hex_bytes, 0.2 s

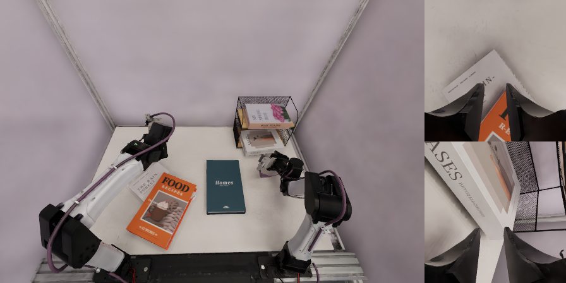R 353 756 555, -28 23 93, 33 -89 32, 28. L -218 617 456, -28 64 72, 96 13 25, 29. Camera 836, 3 77 64, 100 -3 0

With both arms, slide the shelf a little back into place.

7C28727EA7DA8018BBAF48418EB86D76884081CAE1
